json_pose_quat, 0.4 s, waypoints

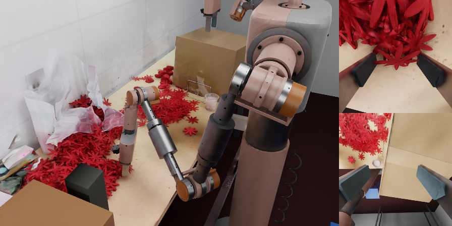R 383 -388 367, 1 0 -100, 0 -100 0, 78. L 436 322 27, 12 5 -99, 42 -91 0, 69. Camera -67 999 775, 37 -76 -53, -90 -44 0
{"right": {"position": [0.383, -0.388, 0.367], "rotation": [0.002, 1.000, 0.002, 0.006], "gripper": 0.078}, "left": {"position": [0.436, 0.322, 0.027], "rotation": [0.013, -0.974, -0.215, -0.065], "gripper": 0.069}}

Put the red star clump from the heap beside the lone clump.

{"left": {"position": [0.435, 0.324, 0.039], "rotation": [0.014, -0.974, -0.216, -0.064], "gripper": 0.066}}
